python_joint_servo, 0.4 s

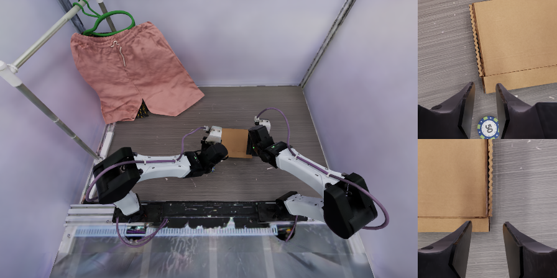R joints 27 71 36 -19 20 25, 274 -212 77, 65 -4 -76, -8 -100 -1, 35. L joints -64 98 54 0 -42 -32, 270 -17 94, 84 -19 -51, -22 -97 -1, 26. Camera -116 -7 855, 49 1 -87, -1 -100 -1
right.servo_j([0.473, 1.239, 0.634, -0.335, 0.345, 0.444])
right.gripper.move(0.035)
left.servo_j([-1.114, 1.714, 0.944, 0.007, -0.734, -0.553])
left.gripper.move(0.026)

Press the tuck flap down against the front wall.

right.servo_j([0.492, 1.222, 0.595, -0.352, 0.356, 0.464])
right.gripper.move(0.036)
left.servo_j([-0.909, 1.730, 0.926, 0.239, -0.240, -0.136])
left.gripper.move(0.011)
